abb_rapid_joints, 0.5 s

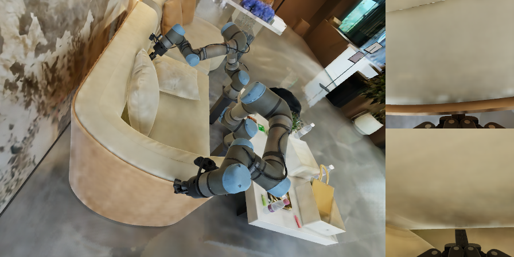R joints -54 -132 -69 -35 96 41, 776 129 580, 41 40 -82, 3 -91 -42, 0. L joints -20 -124 -58 -93 73 160, 435 897 643, 22 -21 -95, -98 -3 -22, 0. Camera 666 1246 1328, -25 -69 -68, -89 -10 44
T_ROB_R: MoveAbsJ [-54.2,-132.4,-69.0,-34.7,96.2,41.0], vmax, fine, tool0;
T_ROB_R: g_MoveTo 0.0;
T_ROB_L: MoveAbsJ [-19.9,-124.1,-58.1,-93.1,73.4,160.1], vmax, fine, tool0;
T_ROB_L: g_MoveTo 0.3;

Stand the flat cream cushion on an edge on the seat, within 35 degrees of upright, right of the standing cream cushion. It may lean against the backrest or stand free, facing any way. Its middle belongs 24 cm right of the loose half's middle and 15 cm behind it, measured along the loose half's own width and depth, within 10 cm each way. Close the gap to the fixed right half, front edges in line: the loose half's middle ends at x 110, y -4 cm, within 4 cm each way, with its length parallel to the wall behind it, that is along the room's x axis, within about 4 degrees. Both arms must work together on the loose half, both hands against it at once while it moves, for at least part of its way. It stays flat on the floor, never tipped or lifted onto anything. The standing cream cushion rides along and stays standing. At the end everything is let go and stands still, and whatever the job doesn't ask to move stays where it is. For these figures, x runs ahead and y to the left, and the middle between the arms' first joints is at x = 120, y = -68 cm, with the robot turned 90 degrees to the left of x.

T_ROB_R: MoveAbsJ [-55.2,-132.7,-68.2,-34.7,95.8,40.5], vmax, fine, tool0;
T_ROB_R: g_MoveTo 0.2;
T_ROB_L: MoveAbsJ [-20.9,-123.5,-58.6,-93.3,72.8,159.5], vmax, fine, tool0;
T_ROB_L: g_MoveTo 0.0;
